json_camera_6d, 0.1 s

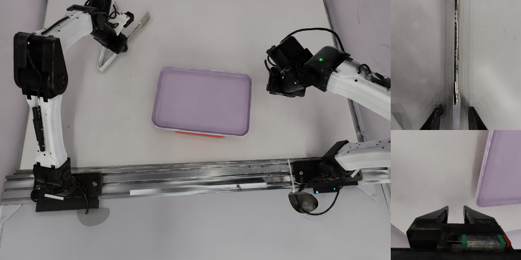R 239 -128 838, -8 0 100, -99 -15 -8, 24. L -270 -307 1035, 19 6 98, 82 54 -19, 26. Camera 890, 0 -34 -94
{"right": {"position": [0.239, -0.128, 0.838], "rotation": [-0.150, 0.989, -0.008, -0.986, -0.150, -0.079], "gripper": 0.024}, "left": {"position": [-0.270, -0.307, 1.035], "rotation": [0.541, -0.839, -0.057, 0.818, 0.541, -0.194], "gripper": 0.026}}

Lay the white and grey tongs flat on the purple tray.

{"right": {"position": [0.239, -0.128, 0.838], "rotation": [-0.149, 0.989, -0.009, -0.986, -0.150, -0.080], "gripper": 0.024}, "left": {"position": [-0.268, -0.308, 1.034], "rotation": [0.537, -0.841, -0.060, 0.821, 0.538, -0.190], "gripper": 0.026}}
